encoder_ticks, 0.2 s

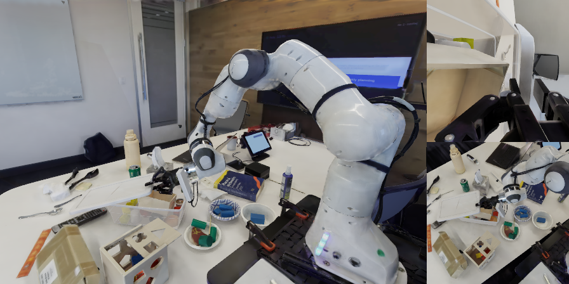R joints -3 55 7 -104 116 125 -71, 670 204 154, 52 79 -32, 23 23 95, 23. Camera -98 560 650, 68 -65 -33, -68 -73 3
2009,2677,2130,867,3370,3468,1242,23

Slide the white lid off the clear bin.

2004,2668,2130,854,3366,3455,1240,24
